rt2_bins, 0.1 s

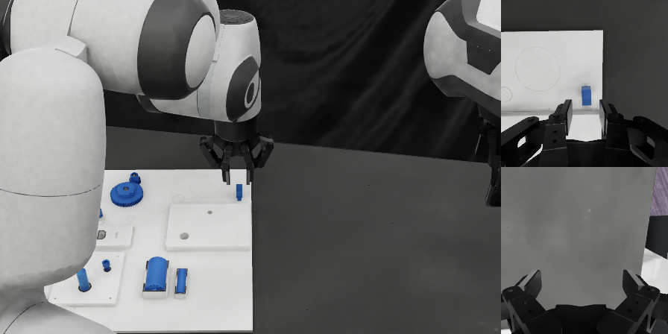R 335 -253 315, 2 -2 -100, -100 1 -2, 85. L 571 110 71, 0 -2 -100, 10 -100 2, 30. Camera -340 -7 908, 74 8 -67, 10 -99 0

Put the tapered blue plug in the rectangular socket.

0 128 128 128 128 128 128 0 128 128 128 129 128 128 165
